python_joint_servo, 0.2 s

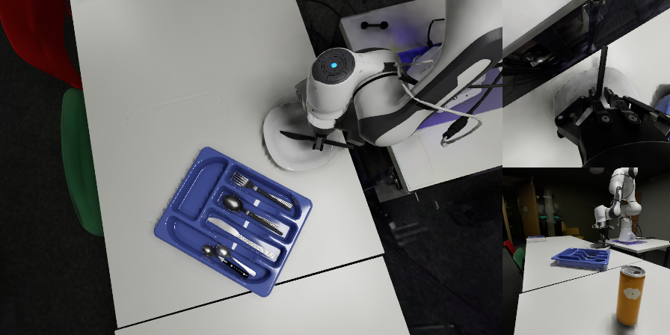R joints 19 11 -8 -154 21 155 22, 362 72 50, -16 9 -98, 50 87 0, 25. Camera 626 272 817, -7 -21 -97, -96 26 1
arm.servo_j([0.339, 0.186, -0.143, -2.681, 0.368, 2.711, 0.380])
arm.gripper.move(0.025)

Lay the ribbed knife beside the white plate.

arm.servo_j([0.370, 0.069, -0.179, -2.661, 0.248, 2.591, 0.506])
arm.gripper.move(0.024)
